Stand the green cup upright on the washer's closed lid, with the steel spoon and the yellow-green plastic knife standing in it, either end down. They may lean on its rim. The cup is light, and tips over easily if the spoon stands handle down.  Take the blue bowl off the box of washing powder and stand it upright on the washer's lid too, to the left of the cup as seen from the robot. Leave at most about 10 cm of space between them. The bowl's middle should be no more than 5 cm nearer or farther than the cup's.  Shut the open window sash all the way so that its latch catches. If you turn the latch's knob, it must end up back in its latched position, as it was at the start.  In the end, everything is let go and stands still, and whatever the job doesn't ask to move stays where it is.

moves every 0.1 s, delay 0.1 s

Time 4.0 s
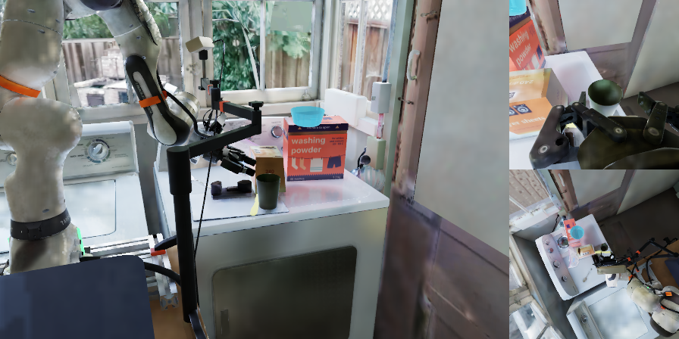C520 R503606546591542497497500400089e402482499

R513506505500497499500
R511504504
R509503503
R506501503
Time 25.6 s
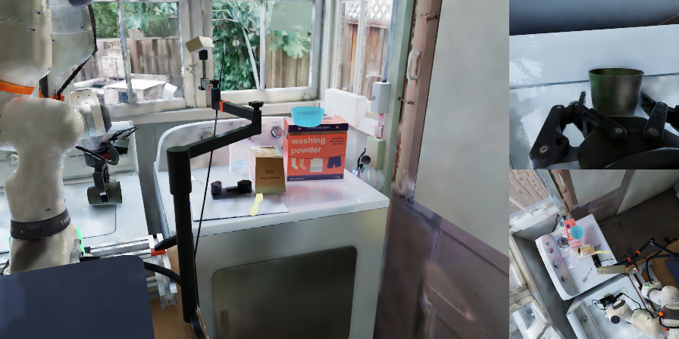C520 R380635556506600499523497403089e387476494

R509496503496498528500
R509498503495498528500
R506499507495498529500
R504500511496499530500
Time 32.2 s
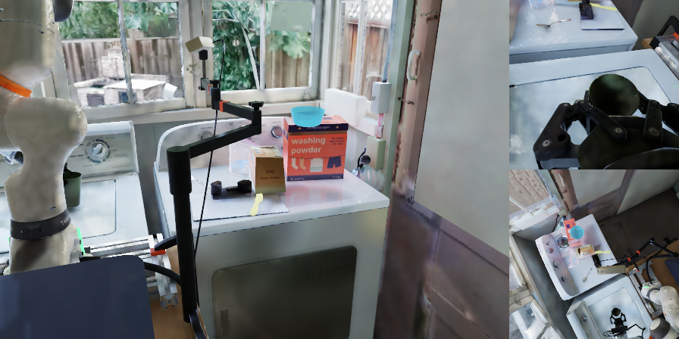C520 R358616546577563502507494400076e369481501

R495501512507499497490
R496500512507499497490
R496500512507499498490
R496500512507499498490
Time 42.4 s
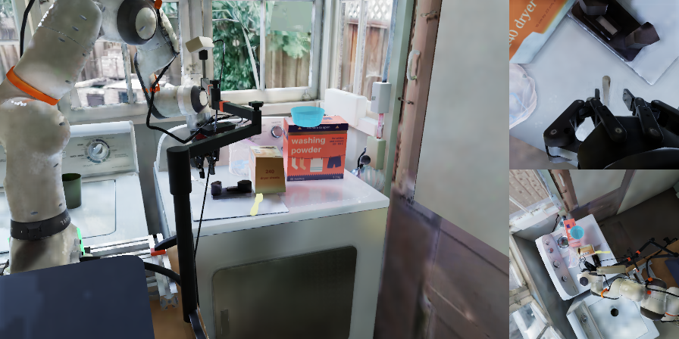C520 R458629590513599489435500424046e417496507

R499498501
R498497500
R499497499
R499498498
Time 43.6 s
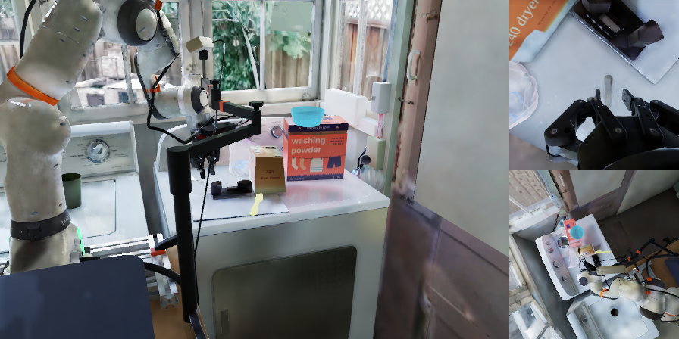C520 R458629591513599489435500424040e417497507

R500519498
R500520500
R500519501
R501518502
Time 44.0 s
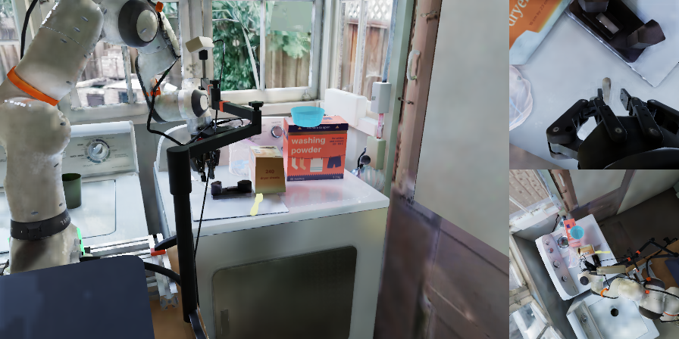C520 R458632590513599489435499424037e417497508

R501515502
R501513503
R501512503
R501511504
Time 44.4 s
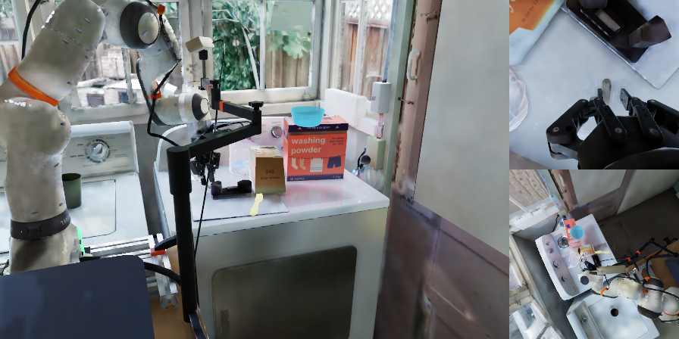C520 R458635589512599489435499424037e418499509

R501511504
R501511504
R501511504
R502510504
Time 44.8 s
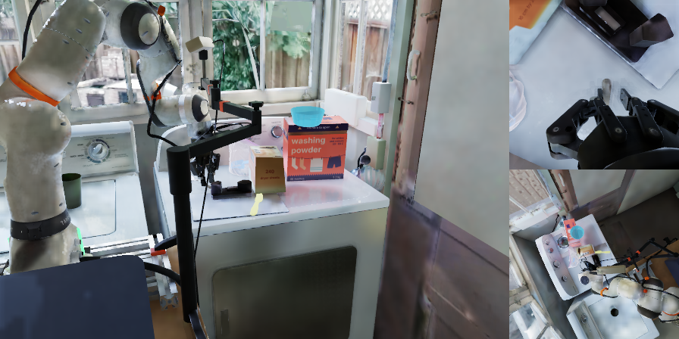C520 R458636589512599489435499424037e418499509

R502509504
R502508504
R502507504
R502507504
R502507504
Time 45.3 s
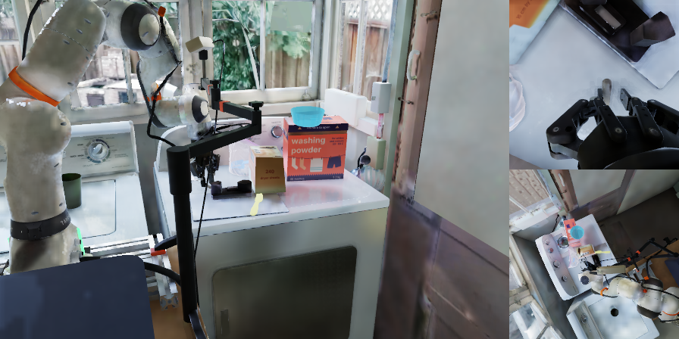C520 R458636589512599489435499424037e418500509

R502505503
R503503503
R502501502
R502499501
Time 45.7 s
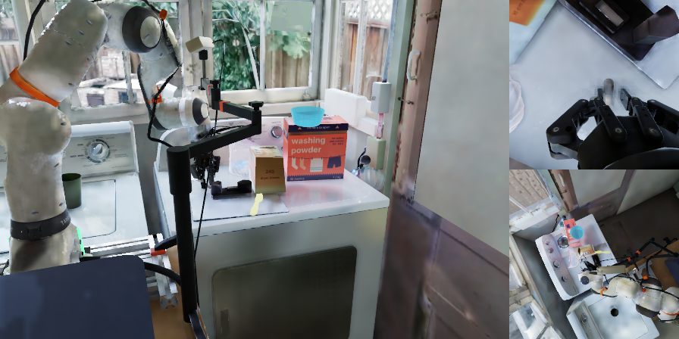C520 R458638590513599489434500425037e418501510

hold
hold
hold
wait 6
R499499499500499500464
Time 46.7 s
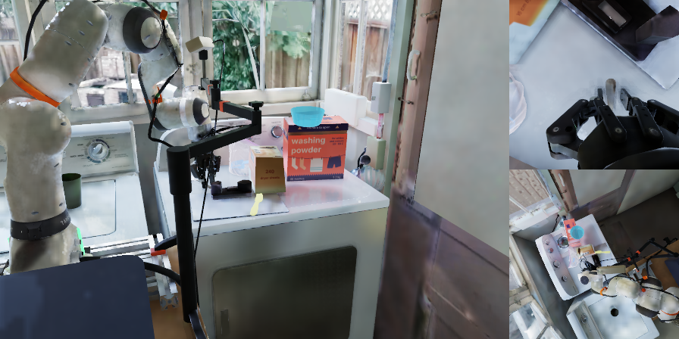C520 R459638590513599489434501425037e418501510

R499499499500499500464
R499499499500499500467
R499499499500500500477
R499499499500500500485
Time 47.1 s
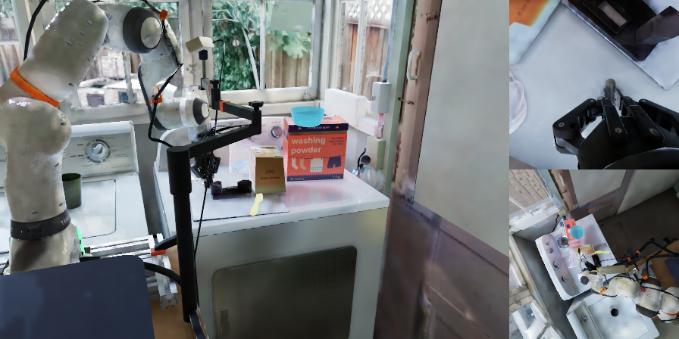C520 R459638590513599489435501424016e418501510

R499499499500500500485
R499499499500500500485
hold
hold
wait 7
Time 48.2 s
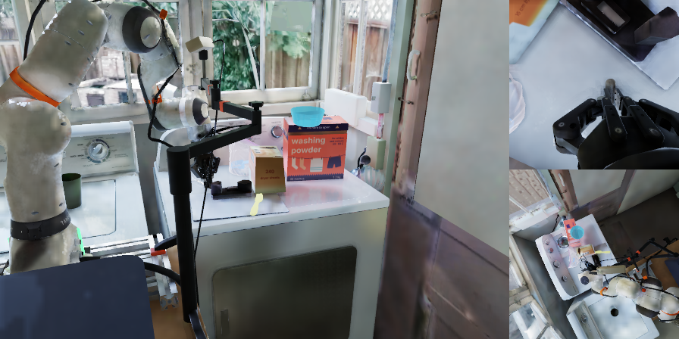C520 R459638590513599489435500424016e418500510

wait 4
R495486498498499497490
R490472496495498494490
R473461489491498489490
R458455482487498485490
R447454476485497482490
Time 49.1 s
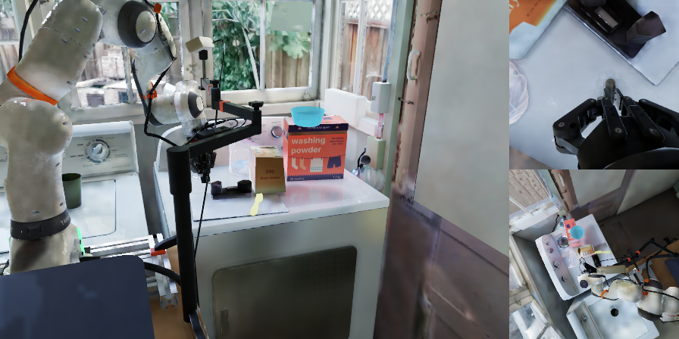C520 R455632590519597485436501423016e414497509

R442454472485497480490
R444455469486497480490
R447455468486497480490
R451454468487497480490
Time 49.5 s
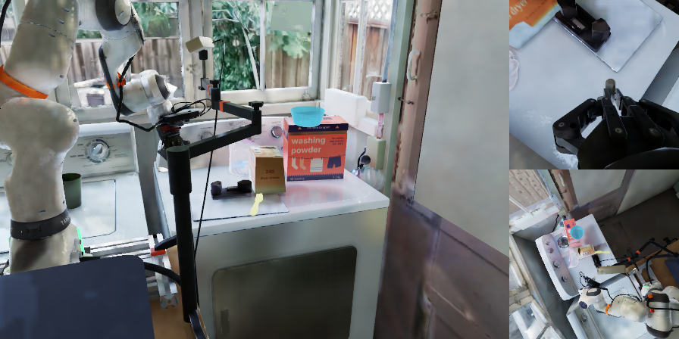C520 R435619584537589473440500420016e399488508

R453454470488497480490
R452453472489497480490
R451453473489497480490
R450452474489496480490
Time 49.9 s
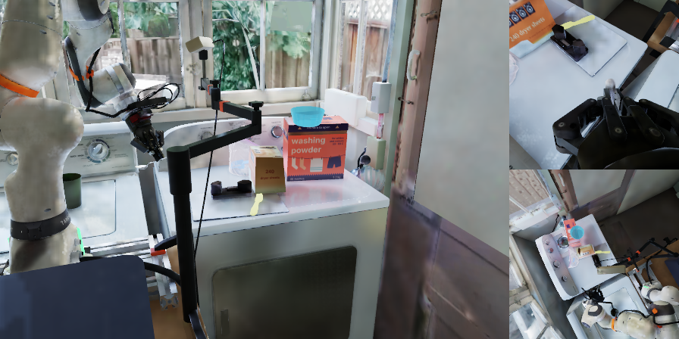C520 R419606575555575464443502418016e387483504

R450452474490496480490
R450453475490496480490
R450454475490496479490
R454461478491496481490
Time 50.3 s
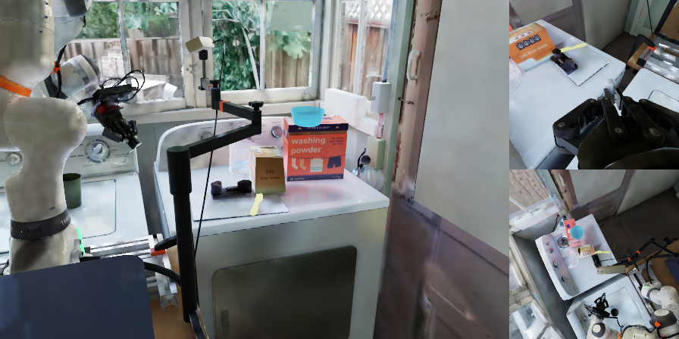C520 R402592566570558459448503415016e378481502

R458467483492497484490
R462472486492497485490
R475482493494499490490
R474486493494499490490
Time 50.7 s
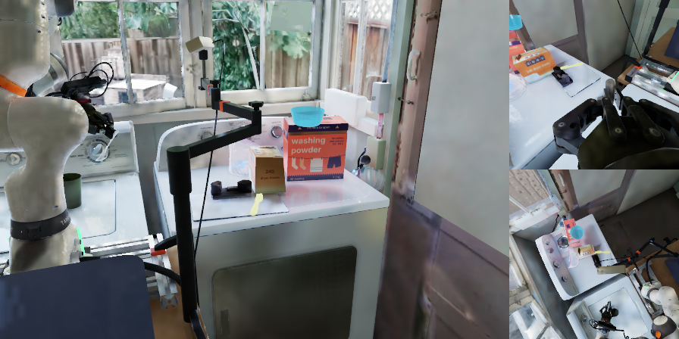C520 R389581559581542459453505412015e370481501

R470488491493499489490
R463486488492499487490
R468491493493499490490
R465494491493499490490
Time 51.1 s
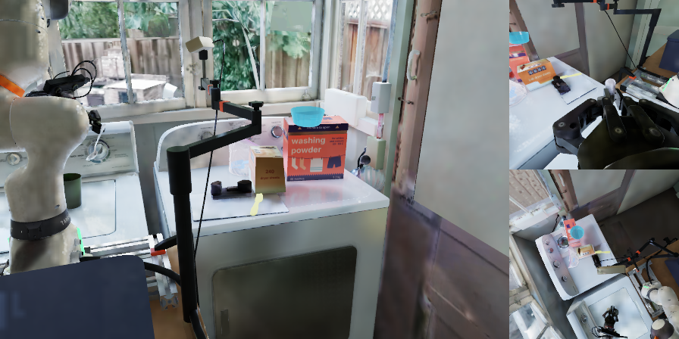C520 R382576554586531459456505411015e366483502

R466495489492499490490
R466495488492500489490
R466497488493500490490
R474500493494501493490
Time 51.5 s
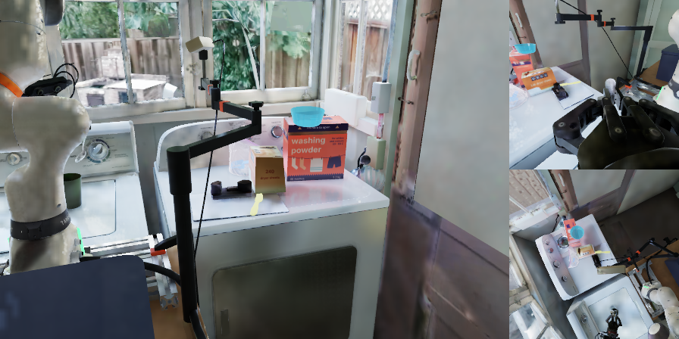C520 R373573550590519461460504409015e361486504

R477503494495502494490
R480505495495502494490
R481505495495503494490
R481506495495503495490
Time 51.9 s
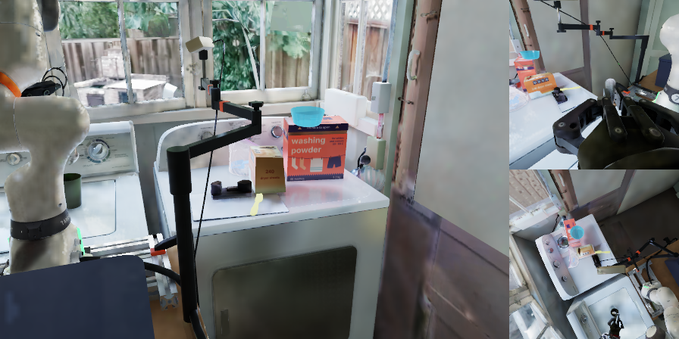C520 R368572547592512463462504407015e357489506

R481506495495503495490
R482506495495503495490
R483505495495503496490
R483505495495503496490
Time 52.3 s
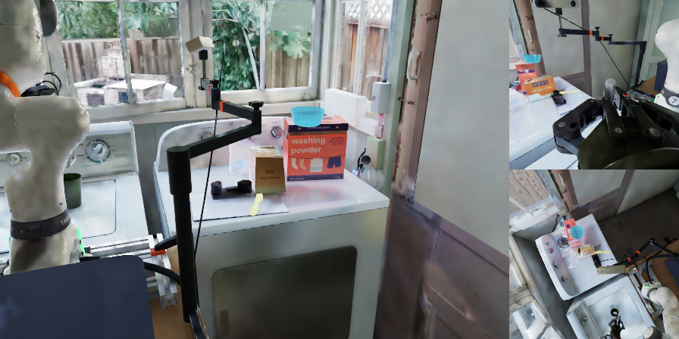C520 R365573546593506464463502407015e354492508

R485505496496503497490
R487504497497503498490
R489504498498504499490
R491503499498504499490
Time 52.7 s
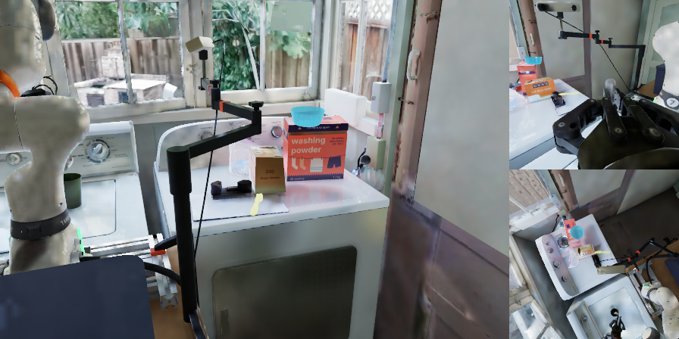C520 R364574545593502464464501407015e353494509

R491502499498504500490
R492502499498504500490
R492503499499503500490
R494503499
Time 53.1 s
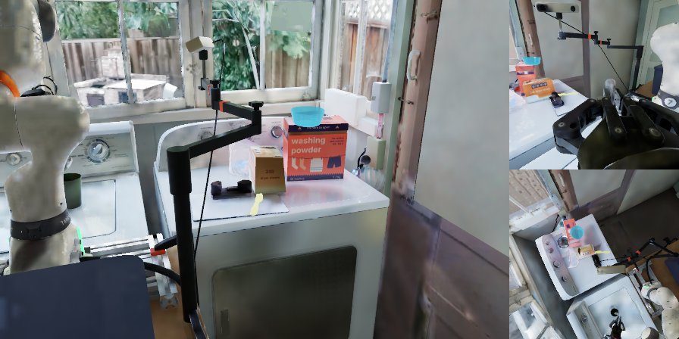C520 R363574545593502463463501407015e352495510

R496502499
R498501499
hold
hold
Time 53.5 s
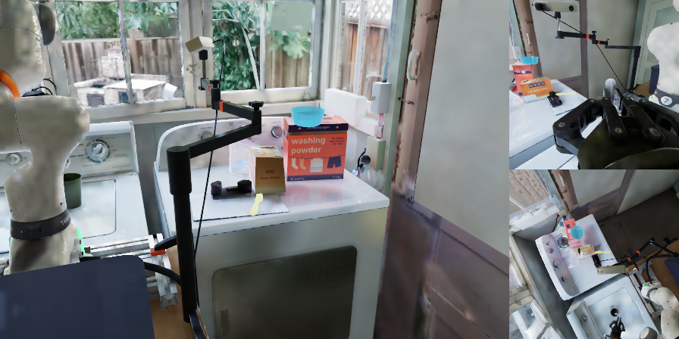C520 R361575545592501461461500408015e351496511

R501498500
R501499500
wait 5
R502513500
R502527500
R502542500
R502551500
R502551501
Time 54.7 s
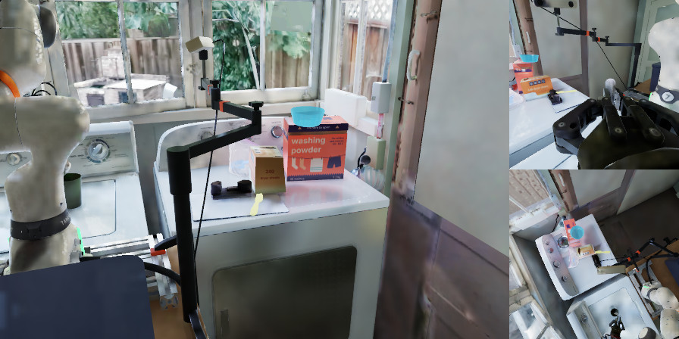C520 R361580544592502462462501408015e351499512

R502545502
R500538503
R499531504
R498525505
